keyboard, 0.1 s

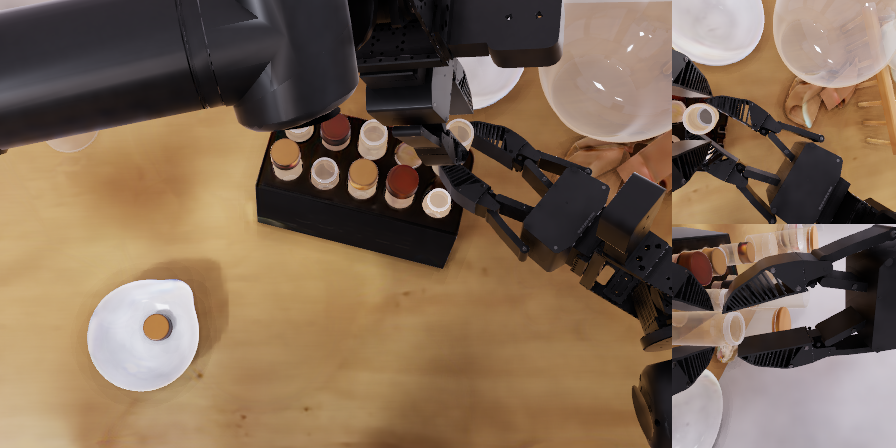R 116 722 261, -75 17 64, 65 0 76, 28. L 106 681 265, 41 91 -6, -13 0 -99, 37. Camera 858, 0 97 25, 100 0 0

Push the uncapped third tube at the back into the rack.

R> x28 L> x37
